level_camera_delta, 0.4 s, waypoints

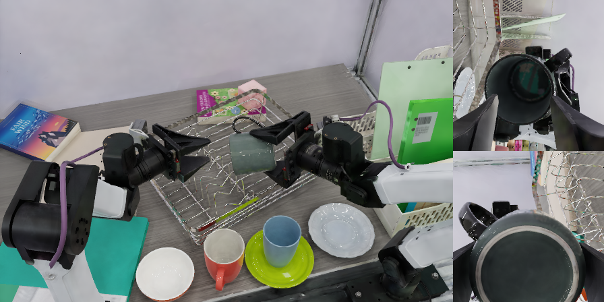R 76 696 679, -69 20 69, 19 98 -10, 88. L -51 695 674, 75 6 66, 2 -100 7, 47. Camera 890, 0 72 69, 100 0 0

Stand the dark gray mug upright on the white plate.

R497464502508504515458 L510491505506500497501
